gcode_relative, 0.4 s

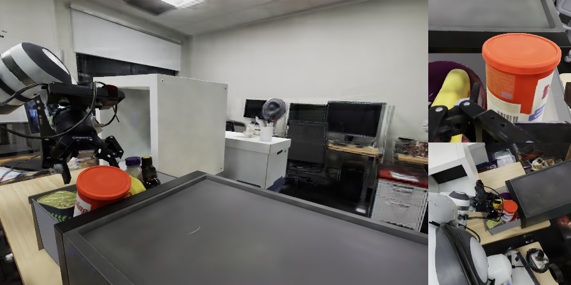R 326 -180 183, -12 -80 -59, -99 9 8, 88. Camera 136 -599 350, 81 55 -21, 57 -82 4

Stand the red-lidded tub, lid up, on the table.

G91 G1 X-3.6 Y-21.5 Z-16.4
